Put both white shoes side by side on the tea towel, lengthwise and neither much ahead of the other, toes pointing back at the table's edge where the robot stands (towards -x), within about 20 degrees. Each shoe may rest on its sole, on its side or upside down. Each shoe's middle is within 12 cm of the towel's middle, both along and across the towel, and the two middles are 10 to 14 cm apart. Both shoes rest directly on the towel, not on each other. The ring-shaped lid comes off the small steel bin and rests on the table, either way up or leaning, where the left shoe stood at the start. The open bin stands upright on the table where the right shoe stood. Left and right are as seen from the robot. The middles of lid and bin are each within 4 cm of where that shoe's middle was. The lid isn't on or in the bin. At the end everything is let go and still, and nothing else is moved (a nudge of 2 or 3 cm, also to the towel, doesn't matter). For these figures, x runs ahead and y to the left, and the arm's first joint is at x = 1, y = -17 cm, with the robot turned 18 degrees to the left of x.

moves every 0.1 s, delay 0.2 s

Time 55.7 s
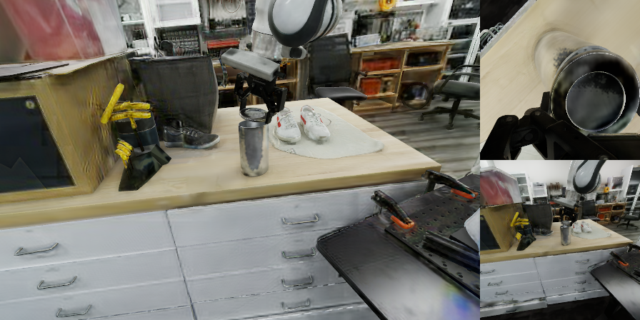C528 R504558418480597515422475558083e597433350

hold
R500493500499501499490
R500487500498501497490
R492482493495500494490
R483478486494500491490
R465484473493500490490
R450492463493501490490
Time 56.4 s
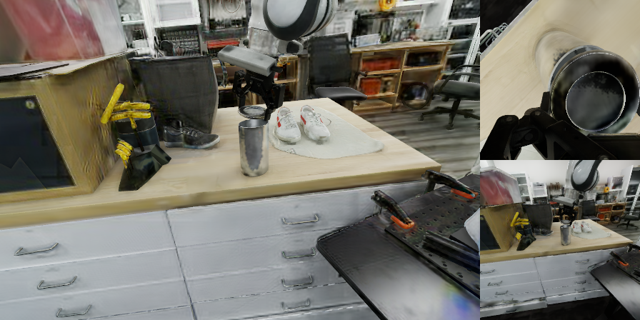C528 R503555418483598513422479558083e596434350

R439505458493501490490
R436515459493501489490
R447533471494502490490
R458547482496502492490
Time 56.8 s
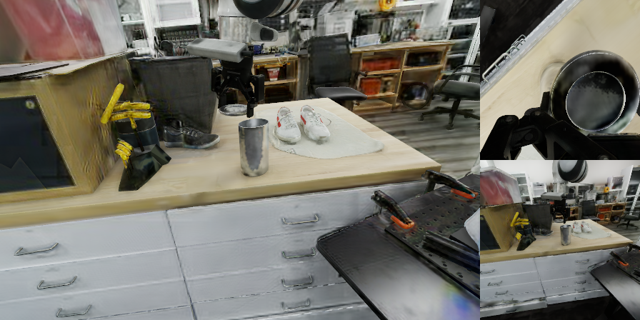C528 R490551405492600504420491559083e591436352

R477565497498502494490
R492577505500502496490
R499577510502502498490
R501572511503502499490
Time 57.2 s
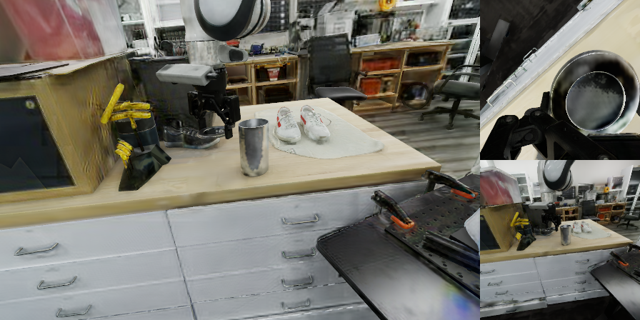C528 R478564397499600498419500559083e579444359

R501560509503501499490
R500548506503501499490
R498536505504501500490
R497529505504501500490
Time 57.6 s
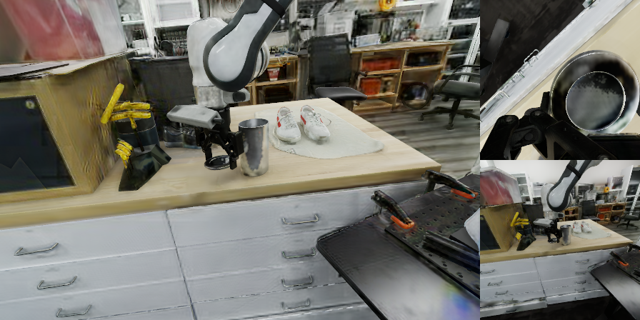C528 R480586399500600496420502560083e571453367

R497523505504501500490
R498519505504500500490
R498516505504500500490
R498513505504500500490
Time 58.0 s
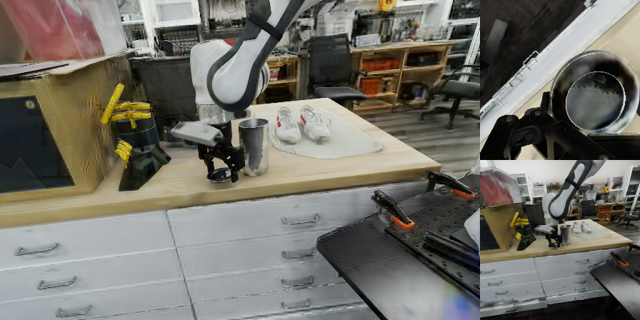C528 R479595399500600496420502560083e567457369

R498511505504501500490
R499509505504501500490
R499506505504501500490
R499504504504500500490
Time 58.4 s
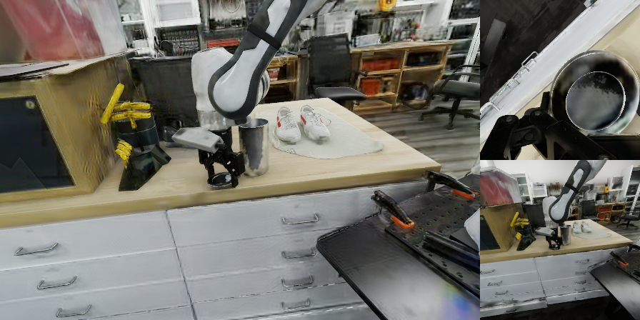C528 R479599399500600496420502560083e566459370

R499502504504500500490
R499501504504500500490
R500501503504500500490
hold
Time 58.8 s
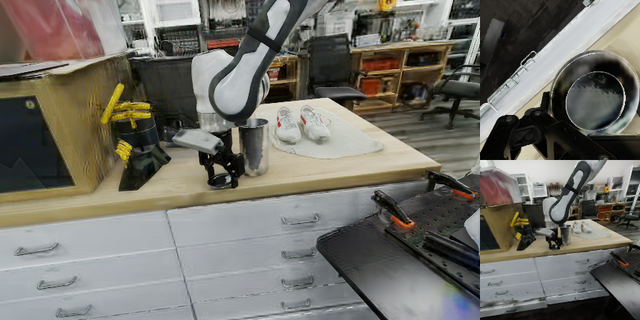C528 R479600399500600497420501560083e565460370

hold
hold
R502500500
R502500500
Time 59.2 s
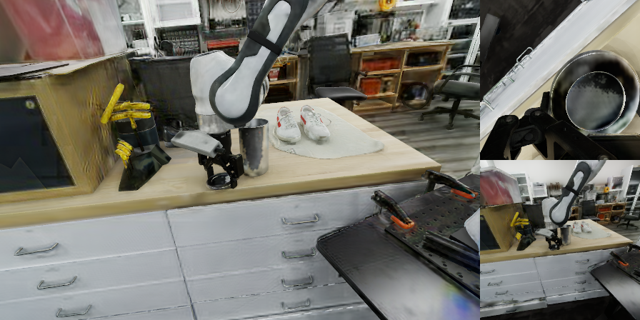C528 R478600400500600500420500560083e564460369

R502500499
R502500498
R502500499
hold
R502500499499500500514
hold
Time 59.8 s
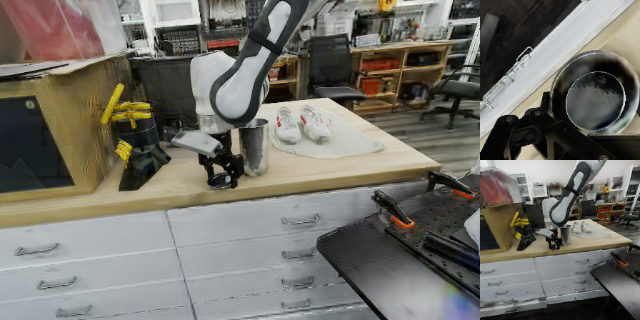C528 R479600400500600501420499560083e564460369

hold
hold
hold
hold
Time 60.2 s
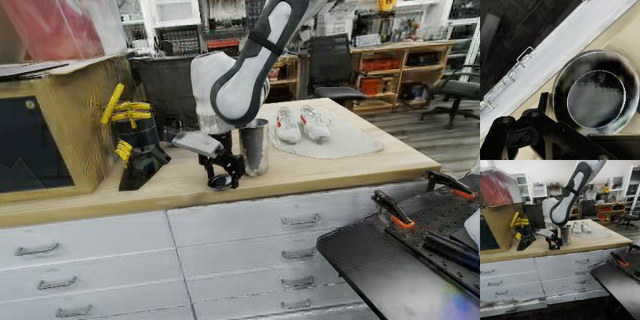C528 R479600400500600500420500560087e564460369

hold
R499498499
R499498498
R499498498
R499498498
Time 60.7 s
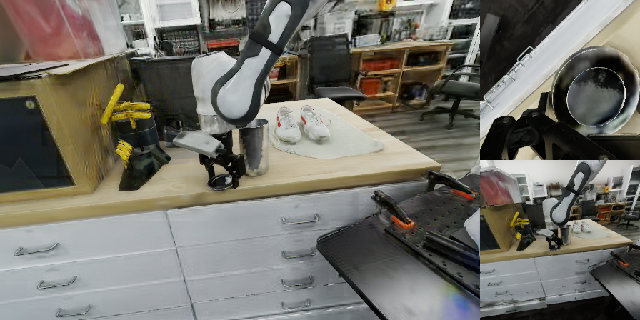C528 R479600401500600500420500560087e564460369

R499492499
R500485499
R500465500
R502448499
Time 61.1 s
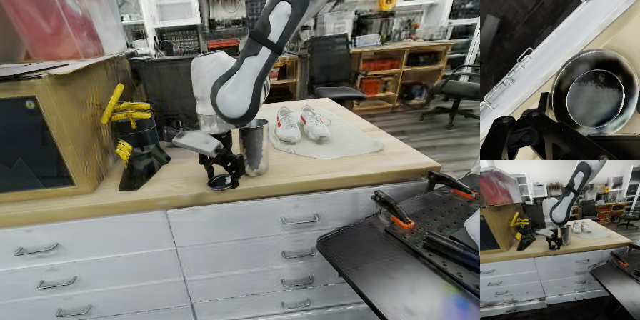C528 R479600400499600500420499560087e565459369

R505434499
R507427498
R509440497
R509456496
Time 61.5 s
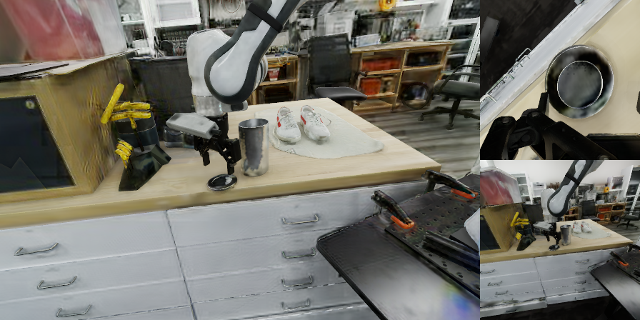C528 R477586401498600500420498560087e569454367

R509478496
R508493496
R506501497
R505502497
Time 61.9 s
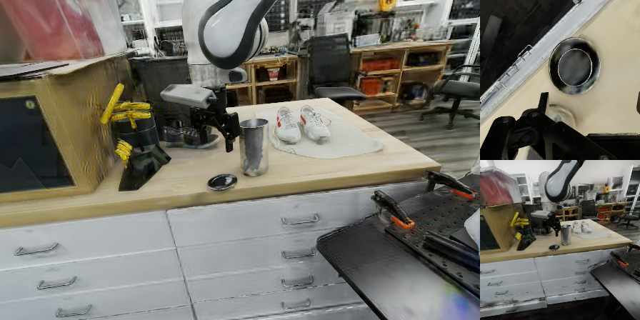C528 R477572401498600501420498560087e575447362

R503501498
R502500498
hold
hold
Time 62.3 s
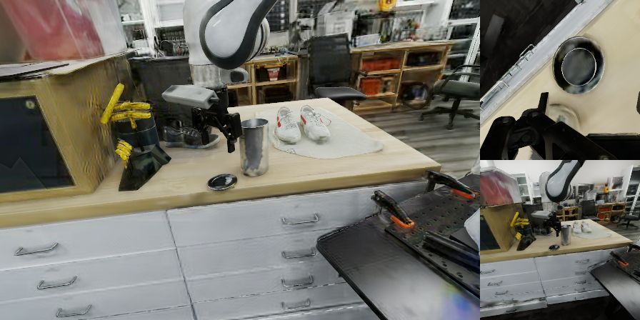C528 R479573400499600501420499560087e575447362

hold
hold
R499498501
R498498501
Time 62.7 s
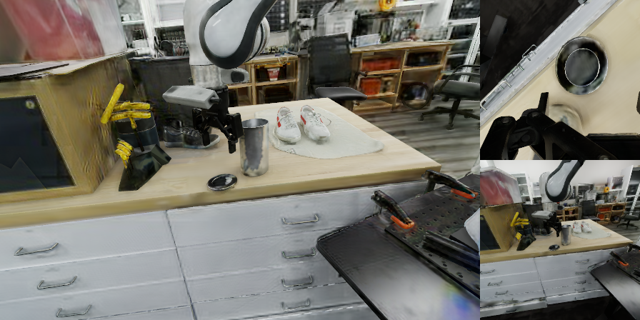C528 R479573400500600500420500560087e575447362

R498499501
hold
hold
hold
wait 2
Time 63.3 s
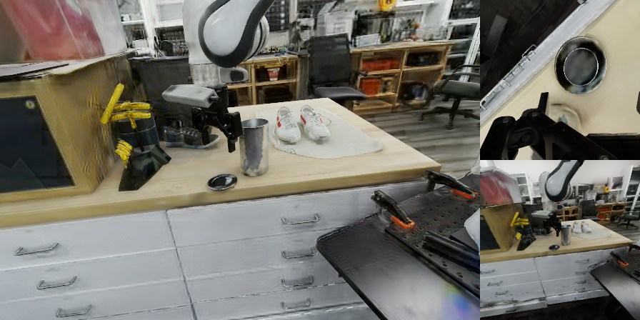C528 R479572400500600500420500560087e575447362

hold
hold
hold
hold
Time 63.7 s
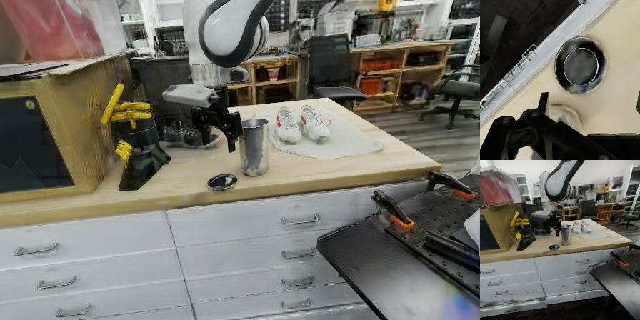C528 R479572400500600500420500560087e575447362

hold
hold
hold
hold
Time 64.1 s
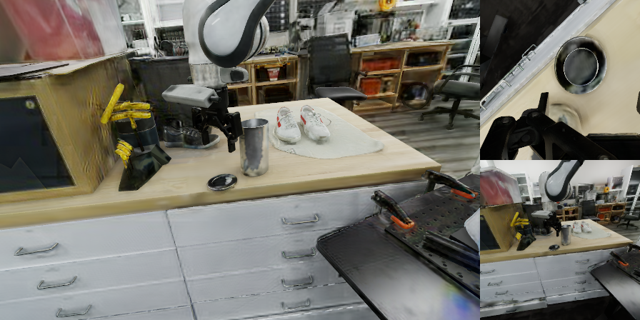C528 R479572400500600500420500560087e575447362

hold
hold
hold
hold
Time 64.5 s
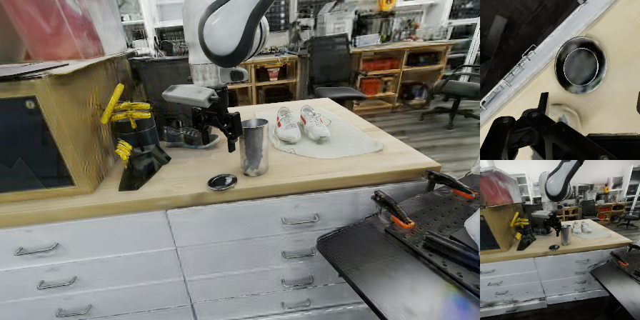C528 R479572400500600500420500560087e575447362

done
